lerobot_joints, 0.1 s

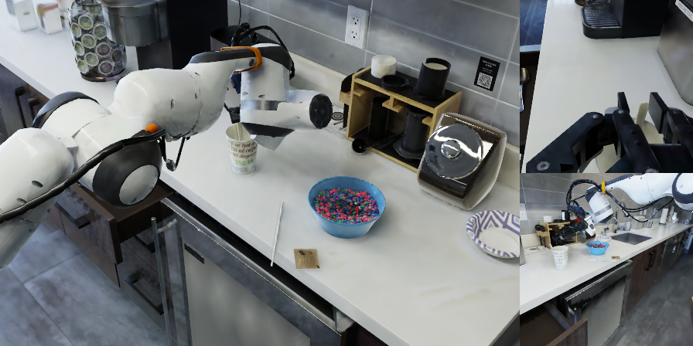R joints -21 49 13 -67 62 115 71, 827 22 169, 37 83 -42, 91 -41 0, 26. Camera -214 -676 884, 69 42 -59, 52 -85 0
{"j1.pos": -21.2, "j2.pos": 48.9, "j3.pos": 13.3, "j4.pos": -67.4, "j5.pos": 61.6, "j6.pos": 115.0, "j7.pos": 70.7, "grip.pos": 30}

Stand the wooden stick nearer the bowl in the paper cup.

{"j1.pos": -21.9, "j2.pos": 48.0, "j3.pos": 13.0, "j4.pos": -67.9, "j5.pos": 61.5, "j6.pos": 114.0, "j7.pos": 70.9, "grip.pos": 30}
